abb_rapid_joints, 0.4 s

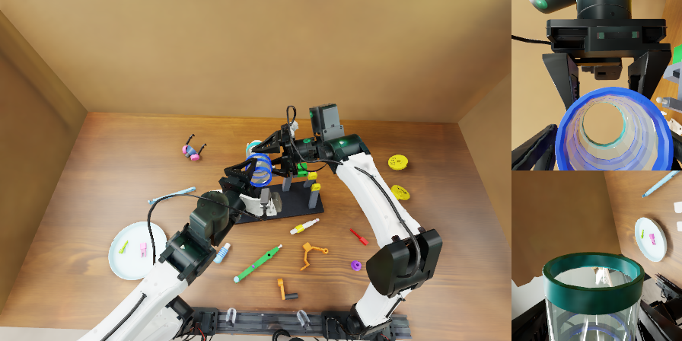R joints 18 108 103 -43 -67 61, 369 39 319, -5 96 -28, -30 -28 -91, 58. L joints -33 60 49 1 -5 68, 316 46 337, 85 -50 -15, -32 -28 -91, 70. Camera 12 40 895, 49 1 -87, 3 -100 0
T_ROB_R: MoveAbsJ [18.5,107.6,102.6,-42.6,-66.7,61.4], vmax, fine, tool0;
T_ROB_R: g_MoveTo 57.9;
T_ROB_L: MoveAbsJ [-33.4,59.5,48.8,1.3,-5.4,67.5], vmax, fine, tool0;
T_ROB_L: g_MoveTo 69.9;

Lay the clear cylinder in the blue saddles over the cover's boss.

T_ROB_R: MoveAbsJ [18.5,107.2,102.5,-42.3,-66.8,63.7], vmax, fine, tool0;
T_ROB_R: g_MoveTo 46.4;
T_ROB_L: MoveAbsJ [-30.8,48.2,46.7,-9.2,-4.3,65.9], vmax, fine, tool0;
T_ROB_L: g_MoveTo 70.0;
